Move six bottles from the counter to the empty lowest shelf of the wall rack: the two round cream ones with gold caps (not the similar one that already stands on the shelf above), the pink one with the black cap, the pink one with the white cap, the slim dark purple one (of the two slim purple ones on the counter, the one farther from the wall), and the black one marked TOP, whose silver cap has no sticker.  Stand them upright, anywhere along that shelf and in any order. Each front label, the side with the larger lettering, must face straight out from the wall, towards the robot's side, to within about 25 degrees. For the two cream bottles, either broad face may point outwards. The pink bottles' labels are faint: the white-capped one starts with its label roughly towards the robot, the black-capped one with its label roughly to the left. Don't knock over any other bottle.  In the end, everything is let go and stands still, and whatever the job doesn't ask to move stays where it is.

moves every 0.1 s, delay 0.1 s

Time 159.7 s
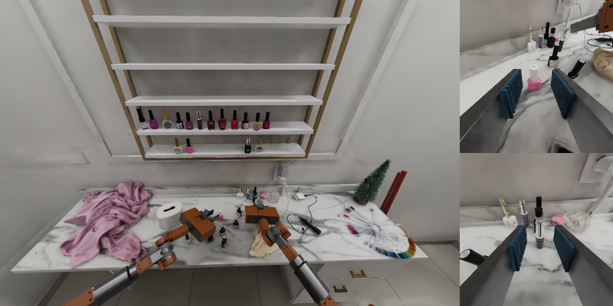C534 R540677392504543590600501495034e587652264 L481677373559543568576500435034e384648265 E500534

R501506509 L505508508
R501506509 L505508508500501500500
R501506510 L506509507
R501506510 L507508507
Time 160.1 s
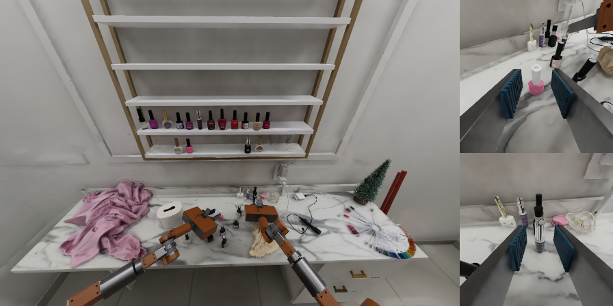C534 R540680396504543590600501495034e586651267 L483681377560543567575499434034e386647268 E500534

R501506509 L507508507
R500506509 L507508507
R500505509 L506507506
R501505507 L505506505
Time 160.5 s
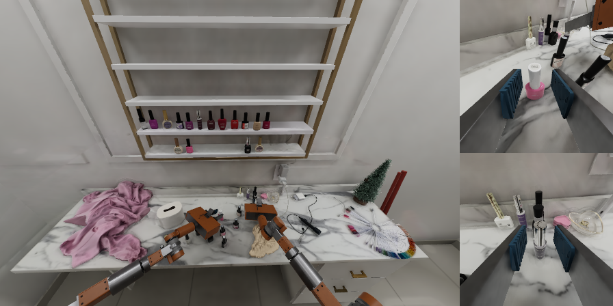C534 R541683400504543590600501495034e585650270 L486684380561543567575499433034e389647270 E500534

R500502504500500500474 L502503503501500500474
R500500501500500500474 L501500501501500500474
R500499500500500500484 L500501500500500500484
R500500500500500500493 L500500500500500500494
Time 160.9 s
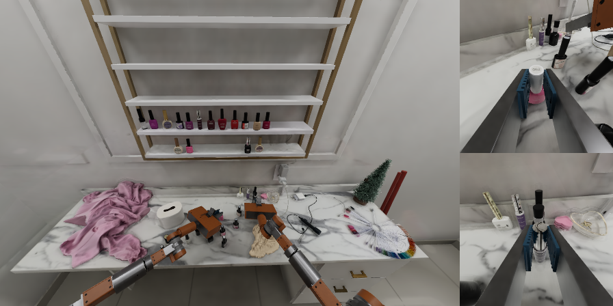C534 R541683402504543590600501495016e585650272 L487685381561542567575499433015e391648271 E500534

R500500500500500500493 L500500500500500501494
R500500500500500500493 L500500500500500501494
R500488500 L499487500
R500476500 L499475500
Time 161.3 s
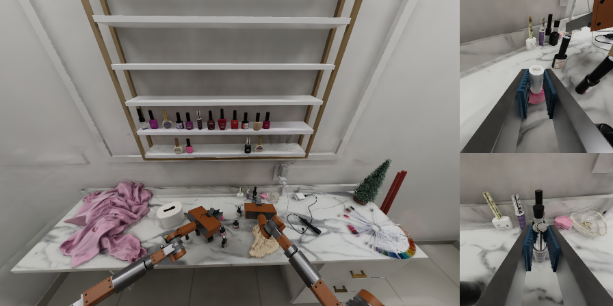C534 R541683402504543590600501495016e585650272 L487685381560542568575500433015e391648271 E500534

R502463501 L497463504500498500490
R504454502 L494455506500495500490
R505450502501498500490 L491450508500492500490e509502500
R506448501 L490446510500490499490
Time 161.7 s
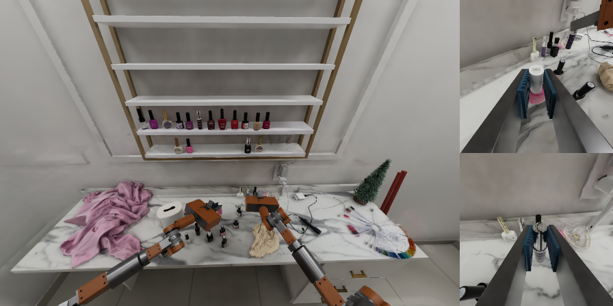C534 R541666401504543590600501496015e587649275 L485668383556543570578500438015e390646274 E500534

R507447502500498500490 L488446511501489499490
R507447503 L487448512500489500490
R509446503501498500490 L486446514500489499490
R509448502 L484447515501488499490
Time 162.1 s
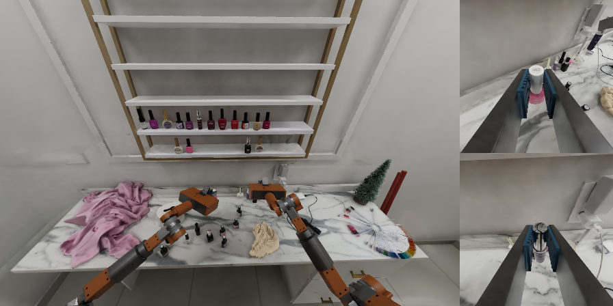C534 R544644402501543590600501499015e590645282 L479646387544544579587500451015e397646277 E500534

R510448503501498500490 L484447515501488500490
R508448503501497500490 L485448514500488500490
R509448503 L485446514501488499490
R508447503501498500490 L485447513501489499490
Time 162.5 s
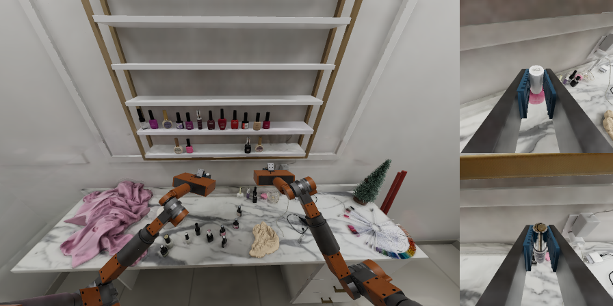C534 R548622403498543590600501502015e592639292 L471624394528543586595501468015e407641287 E500534

R507447502 L487447512500489500490
R507445502501498500490 L488444511500489500490
R505446502 L491445509501489499490
R504448502501498500490 L493448507501489499490
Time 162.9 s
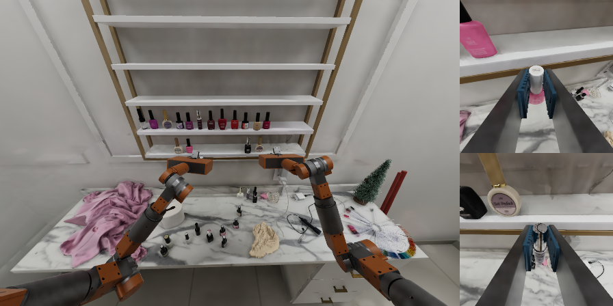C534 R551600404495543590600500505015e592629304 L465602399513543589599500485015e418631300 E500534

R502455501 L497455504501492500490
R501461501501499500490 L499461502501494500490
R500479501 L500478500500497499490
R500494500e493499501 L500493499
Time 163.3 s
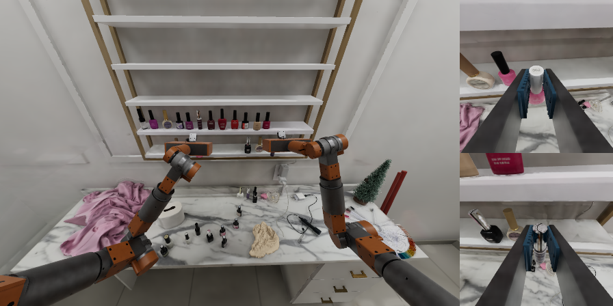C534 R552582404493542591600501507015e590619314 L463584400503542591600500497015e427620309 E500534

Re494502498 L499498500
hold
hold
hold
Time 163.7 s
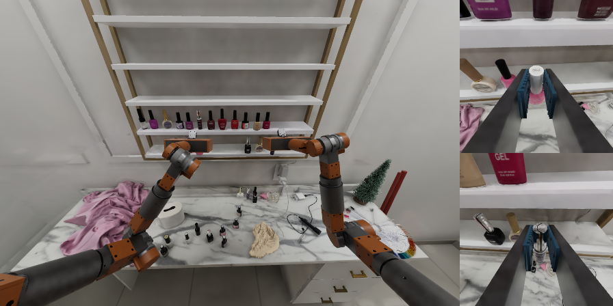C534 R551581404493542591600501508015e589618314 L463582400503542591600500497015e428618310 E500534

R500502506 L500502505
R500503511 L500503511
R500504512 L499503512
R500503513 L499503512
R500503513e489501499 L499504512
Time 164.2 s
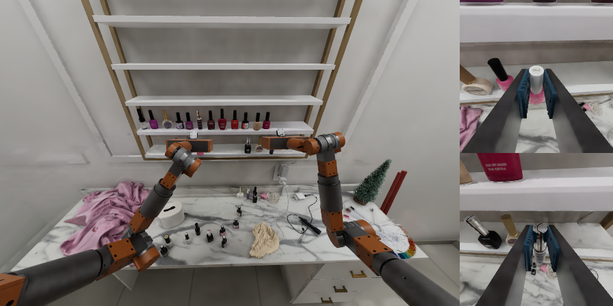C534 R551583408493542590600501508015e588618314 L464585404503543590600499497015e427618310 E500534

R500503512e487502498 L499503512
R499504511 L499504511
R499506510 L499504510
R500504507 L499504507
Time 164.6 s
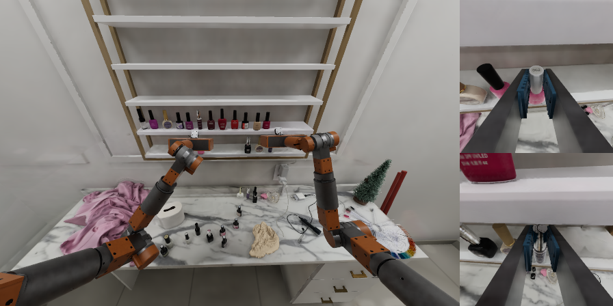C534 R551584413492542591600501508015e585618314 L463586409503543590600499497015e426618311 E500534

R500504504 L499503504
R500502502500500500519e492502497 L500502502500499500520
R500501500500500500519e491502498 L500501500500499500520
R499500500499499501512 L500501500500500500513
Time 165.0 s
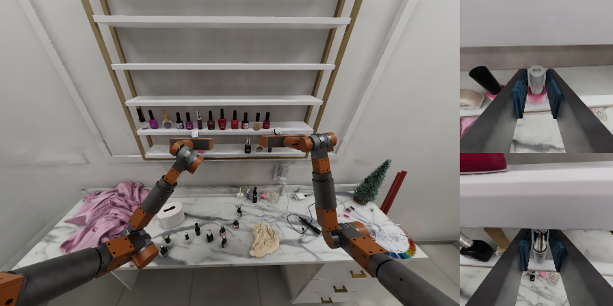C534 R551585415493542591600500508027e584619313 L463587411503542591600499497026e426617311 E500534

hold
hold
hold
hold
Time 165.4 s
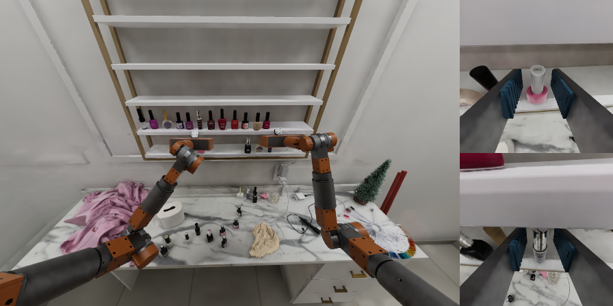C534 R551586415492542590600501508033e584619313 L463587411502542591600499498034e426617311 E500534

R500493487 L499492487
R501485474 L499484474
R502477467 L499478467
R502475463 L500475463
R501484480e490498501 L501486479
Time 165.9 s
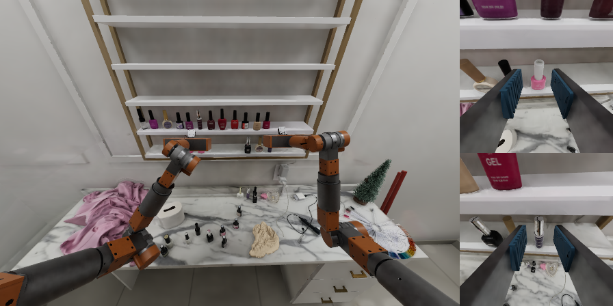C534 R552579404492543590600501508033e583618314 L462581400502543590600499498034e428617311 E500534

R500495497e491501498 L501496496
hold
hold
hold
